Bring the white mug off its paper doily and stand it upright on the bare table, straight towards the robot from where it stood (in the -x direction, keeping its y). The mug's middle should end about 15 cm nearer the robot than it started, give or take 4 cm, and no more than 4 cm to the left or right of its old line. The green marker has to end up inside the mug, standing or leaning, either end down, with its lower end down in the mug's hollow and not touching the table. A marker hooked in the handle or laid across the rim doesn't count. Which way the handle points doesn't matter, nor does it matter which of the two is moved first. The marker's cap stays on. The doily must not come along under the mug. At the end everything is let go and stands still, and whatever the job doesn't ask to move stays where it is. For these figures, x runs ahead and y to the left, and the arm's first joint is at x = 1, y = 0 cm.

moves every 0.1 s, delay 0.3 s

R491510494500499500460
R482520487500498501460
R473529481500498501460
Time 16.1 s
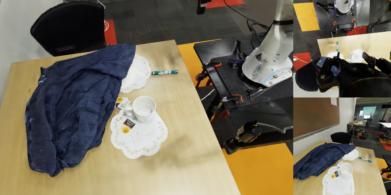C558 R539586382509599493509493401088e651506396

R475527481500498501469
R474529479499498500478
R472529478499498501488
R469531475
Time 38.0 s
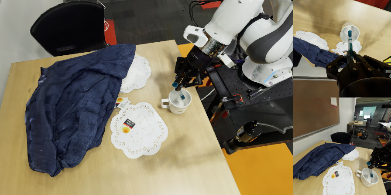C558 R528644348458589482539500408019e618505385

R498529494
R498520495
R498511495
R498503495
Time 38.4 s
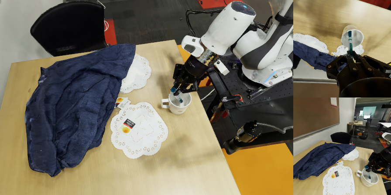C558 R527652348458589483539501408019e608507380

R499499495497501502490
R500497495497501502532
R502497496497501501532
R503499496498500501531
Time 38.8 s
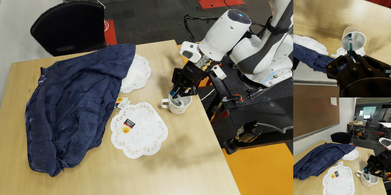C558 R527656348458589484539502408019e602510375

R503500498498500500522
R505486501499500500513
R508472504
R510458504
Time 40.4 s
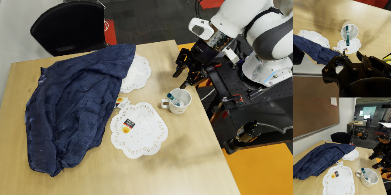C558 R529635348456588482538500407051e631503388

hold
hold
hold
hold
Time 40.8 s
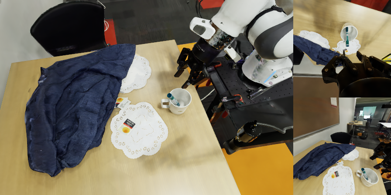C558 R530634348457588482539500408051e632503388

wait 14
R498500499
R498499499
R498499499
R498499499
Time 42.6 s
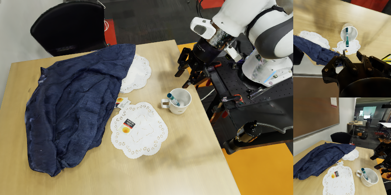C558 R531634348457588482539500408051e633503388

R498499499
R498499499
hold
hold
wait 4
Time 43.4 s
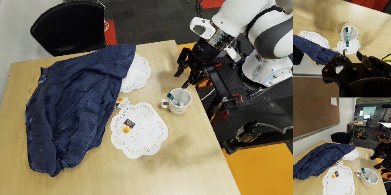C558 R530634348457588482539500408051e632503388

done
